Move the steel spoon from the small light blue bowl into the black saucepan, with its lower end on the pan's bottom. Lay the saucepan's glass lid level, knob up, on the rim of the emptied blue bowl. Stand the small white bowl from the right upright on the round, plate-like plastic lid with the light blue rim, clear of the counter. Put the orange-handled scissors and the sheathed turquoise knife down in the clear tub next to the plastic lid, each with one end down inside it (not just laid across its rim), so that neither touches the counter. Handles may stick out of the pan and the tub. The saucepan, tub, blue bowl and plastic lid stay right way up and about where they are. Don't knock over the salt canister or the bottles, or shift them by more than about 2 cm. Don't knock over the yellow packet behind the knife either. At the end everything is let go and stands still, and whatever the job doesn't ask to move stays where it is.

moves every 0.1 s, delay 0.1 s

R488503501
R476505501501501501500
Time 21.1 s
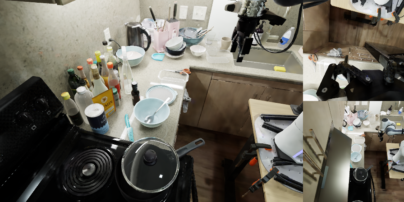C544 R591591409503600496489496401088e690513349

R453509502501501502500
R434512503501502503500
R419515504501502503500
R411518506501503503500
R407519507501503503500
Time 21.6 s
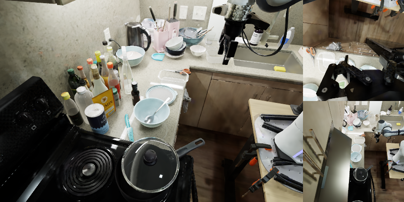C544 R571595409498600498489498401088e677510353

R406519508501503503500
R406519508501503503500
R406518508501503503500
R410516508501503503500
R415515507501503503500
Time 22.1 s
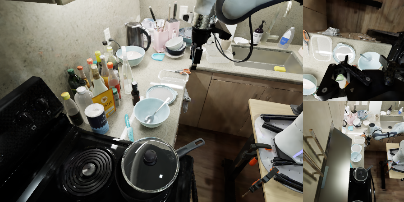C544 R543602411494600500487499401088e654510360

R424513507500503503500
R431512506500503503500
R442509506500502502500
R450508505500502502500
R465504503
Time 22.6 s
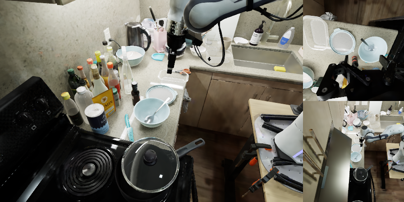C544 R519607413491600501485500401088e634516364

R478502501
R488500500
R493498499
R496498498
R497498498
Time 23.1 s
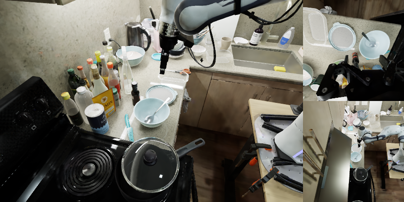C544 R513608414490599502485501401088e628519365

R498500498
R499501498
hold
hold
hold
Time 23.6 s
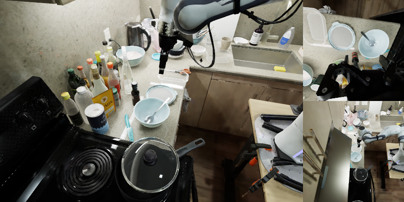C544 R512608414490599501484500401088e628519365

hold
hold
hold
R494507491501507500460
R487515483501514500460
R477528470501523500460
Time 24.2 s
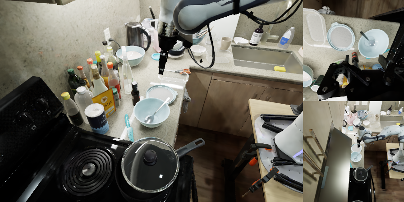C544 R512608412490600501480499402080e627520365

R469538463502530500466
R463545460503535500475
R461547461505537500484
R459547463505538501493
R459546465506538501500
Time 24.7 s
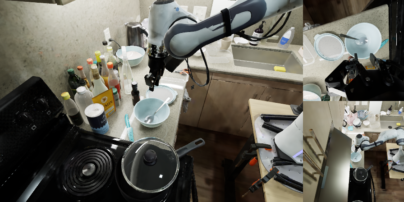C544 R501622394493600503443498418041e618525361

R459545467506538502500
R458544468507539502500
R457543468507538503500
R457543468507538503500
R459540472507535504500
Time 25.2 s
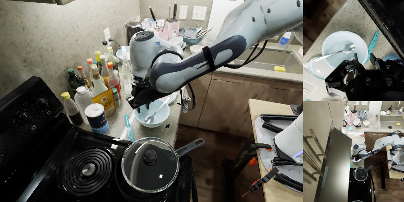C544 R488639376496600508410500456041e605536353

R462537475507532504500
R468530481506526503500
R473524485505522502500
R481514494504515501500
R488506501503508501500
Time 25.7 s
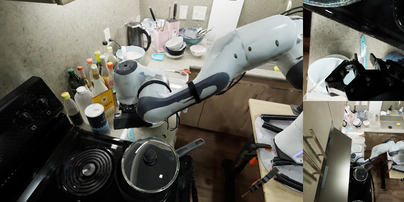C544 R477652364497599515400498490041e595550346

R493501505502504501500
R497498507
R499497507
R501498505
R501500504
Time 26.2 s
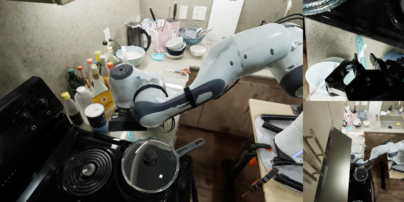C544 R475653365496599516400497496041e593554345

R501501502
hold
hold
hold
hold
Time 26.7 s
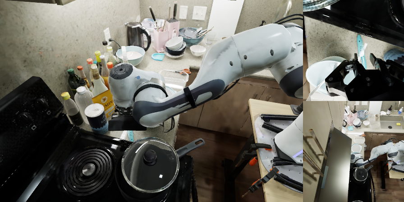C544 R475653365497598517400497496041e593555345

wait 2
R499510500
R498520501
R497530501
R495536501
R493534501
R492529501
R492521501500500503500
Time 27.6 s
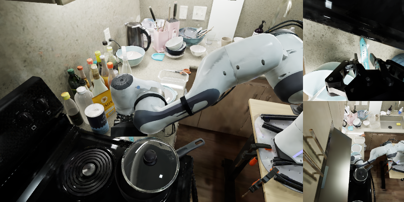C544 R476663365499598517400499496041e591559345

R492516501500500503500
R492512501499500503500
R493511501
R493511501
R494513501
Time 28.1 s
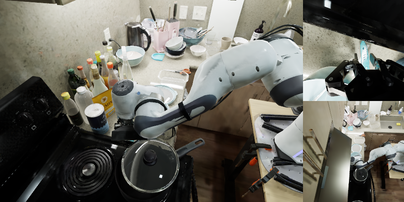C544 R476668365498598517400499496041e590561344

R494513501
R494512501
R494512501
R494512501
R494512501
R494512501
R495512501500500502460
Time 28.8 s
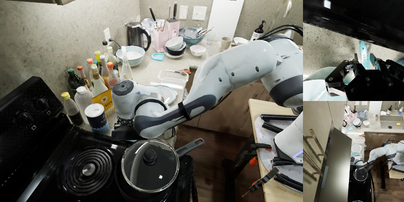C544 R475668365498598517400498496041e590562344

R495512501500500502460
R495512501500500502463
R495512501500500502472
R495512501500500502481
R496513501500500502490
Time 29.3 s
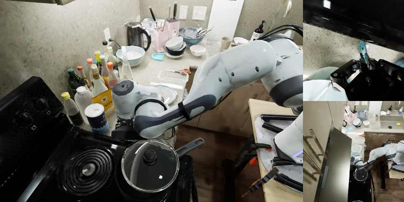C544 R475668365497598517400498496006e590562345

R496513501
R496513501
R496513501
R496513501
R496513501
R496513501
R496513501
R490508505
R484503510
R481492512
R482480513
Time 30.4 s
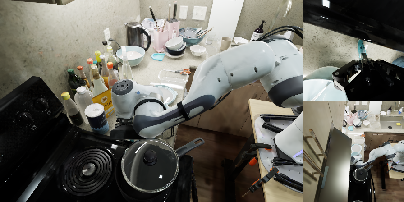C544 R473668366496598517400497496000e589563345

R487467509
R492455504
R496454501
R501455501
R504467502
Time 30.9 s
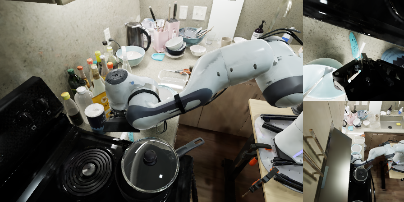C544 R468658369494598517400495497000e588564347

R506478503
R507488503
R507492503
R507493503
R506493503
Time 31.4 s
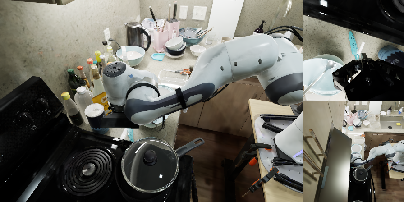C544 R468653368494598517400495497000e589562347

R506493503
R505493503
R504495502
R503498501
R503501499
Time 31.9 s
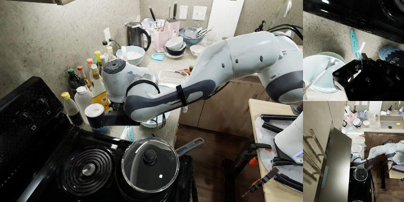C544 R469651369496598517400496496000e589561348

R502502498
R501502498
hold
hold
hold
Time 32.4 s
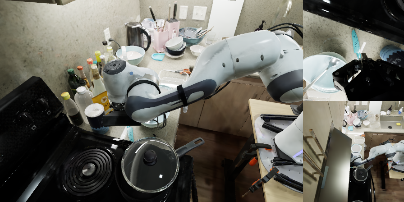C544 R470651369496598517400497496000e590560348

hold
hold
hold
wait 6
R504505497497499497540
R508508493495498494540
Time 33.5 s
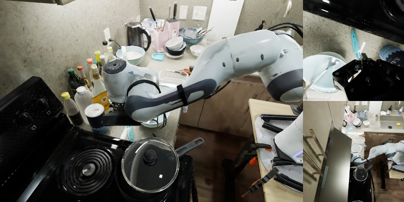C544 R469651369496598517400497496002e590560348

R512512491492497492536
R512514491490495490528
R508516491491495492519
R504518492492496494510
R500525493494497496500
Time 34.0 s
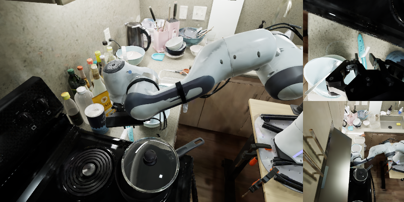C544 R474655367504599510400504493039e589561350

R498530494496498497500
R497532495497498498500
R495531496497498499500
R492526496497498500500
R491522497497499501500
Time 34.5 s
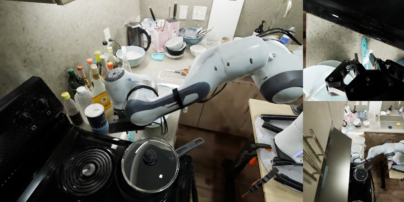C544 R477664366507599508401508492039e588565351

R491518498497499501500
R491516498497499501500
R491514498497499501500
R491513497497499501500
R491511497498498501500
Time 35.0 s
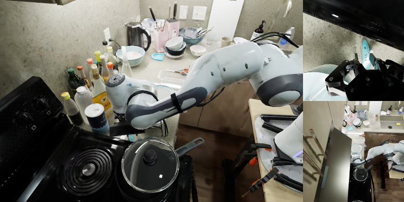C544 R476669366507599508401508492039e587568351

R492509497498498501500
R492509497
R493509497
R493509497
R493509497
R494508498498499501461
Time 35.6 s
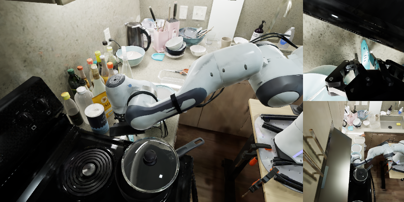C544 R476669366507600507401507491039e587569351

R496507500499500500461
R496503502500500500464
R499501502500500500473
R501501502500500499476
R502500502501500499476
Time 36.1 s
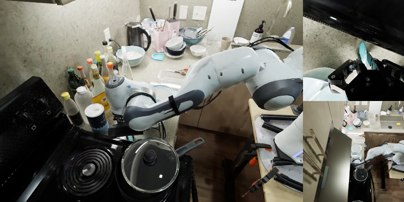C544 R474671365505600505401506491025e586572351

R503500502501500499476
R503500502
R503500502
R503501501
R503501501
R500492505
R498483508
R496469508
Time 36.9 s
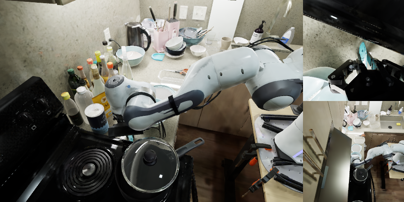C544 R474671366506600506401507491025e586572352

R493455506
R493444502
R495437500
R498440499
R500444498
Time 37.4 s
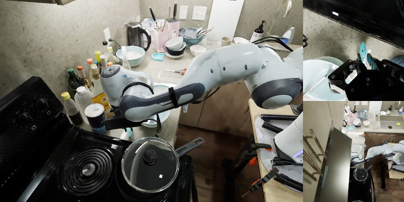C544 R473660368507600507401508491025e586571353

R501459499
R501472499
R501481500
R501485500
R501486500
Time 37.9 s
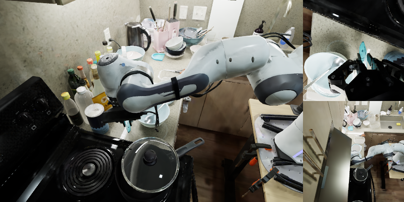C544 R472651368507600506401507491025e587568353

R500486501
R501486500
R501488500
R502492499
R502498499
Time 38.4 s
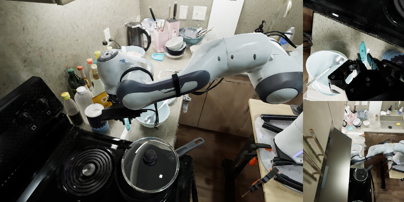C544 R472648368506600506401506491025e587567353

R502502499
R502504500
R502504500
R501502500
hold
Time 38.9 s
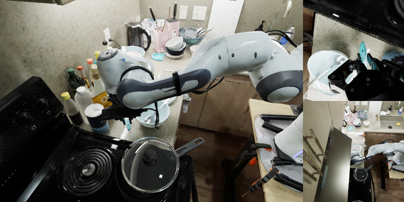C544 R473648368507600506401507490025e588566353

hold
R498498500
R498499500
hold
hold
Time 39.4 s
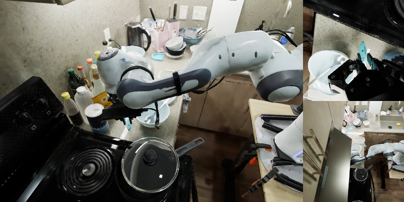C544 R473647368507600506401507490025e588566353

hold
hold
hold
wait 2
R500487501500497501490
R501474502499493502490
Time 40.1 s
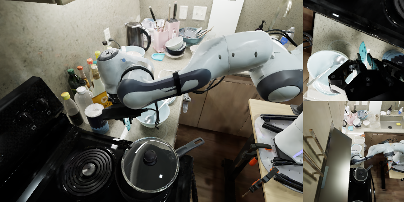C544 R473647368506600506401507490025e588565353

R507453511499484504490
R515437519499477506490
R531440537500472506490
R546450552500469506490
R558475563500470505490
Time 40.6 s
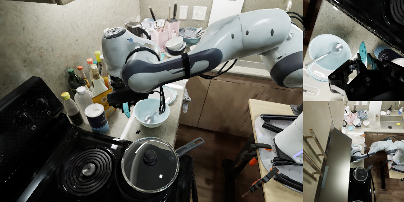C544 R472630375496600508405499469025e594552354

R567497568500472504490
R573516569500474503490
R571523568501474504490
R565519568502475505490
R561513567503475506490
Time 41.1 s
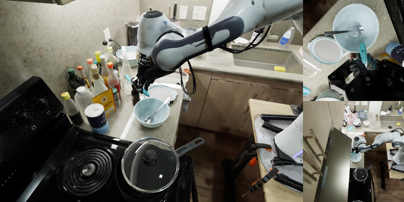C544 R492629403487599508422495438025e611531362

R557508567503476507490
R554506568502477508490
R552505570503477508490
R550505572503477508490
R549506573504477508490
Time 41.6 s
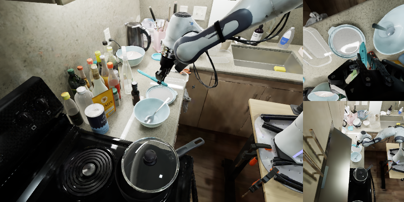C544 R514635429479597508445495417025e622524370

R547506574505478508490
R545507574506480508490
R543507575506482508490
R539510570506483508490
R534514566506483508490
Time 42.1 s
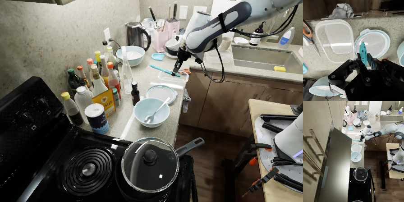C544 R534640454470595507470497405025e629522379

R522523554506485507490
R513532543505488506490
R501539529503493505490
R494543521502497504490
R490543517501499503490
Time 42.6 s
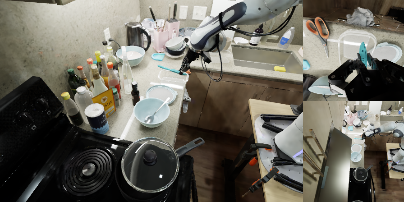C544 R545649467465593506487502401025e630525387

R490540517501501503490
R490532519501501503490
R491525521501502503490
R491519522501502504490
R491515522500502504490
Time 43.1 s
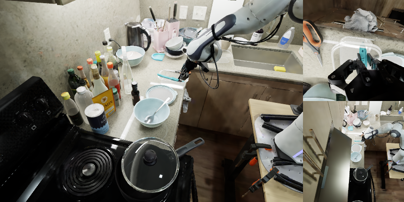C544 R545663466465593506489502401025e626531393

R492510521500502504490
R492506521500502503490
R492502521501502503490
R492501520501502503490
R493502520501502503490
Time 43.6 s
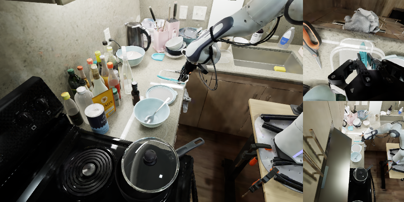C544 R545665466464593506489502401025e625533395

R493502520500502503490
R493502518500502503514
R495502514500501502511
R496500508500501501511
R497499502
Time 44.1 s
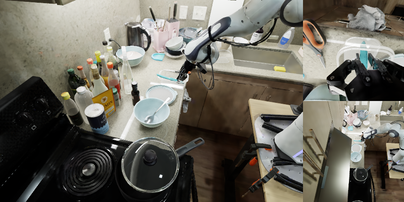C544 R544666471462592507487502401034e624535397

R498498498
R500498496
R501498496
R501499496
R501499496
R501499496
R502498497
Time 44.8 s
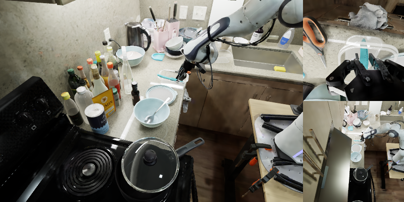C544 R543666472462592507487502401036e624536397

R502498498
R503498499
R503498499
R503498499
R503498499
R503499499
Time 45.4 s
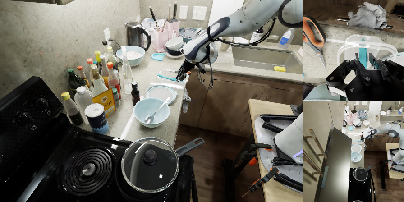C544 R542666472462592507487502401036e624536397

R503500499
R502500499
hold
hold
hold
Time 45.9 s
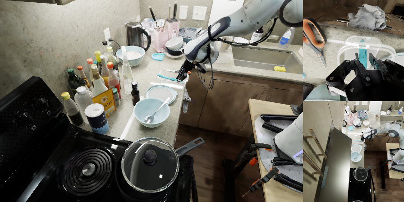C544 R543666471462592507487502401036e624535396

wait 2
R502488500
R504476500
R507461498501499499500
R510451497
R504452483504491492500
R498457469507484485500
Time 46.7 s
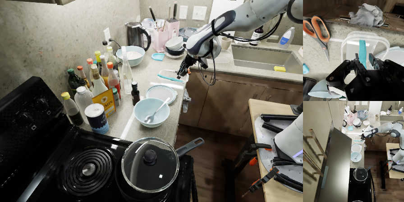C544 R544656472462592507487503401036e626530392

R485470448508482482500
R474480433508482482500
R468489425508482482500
R467495425507482483500
R468497429507481482500
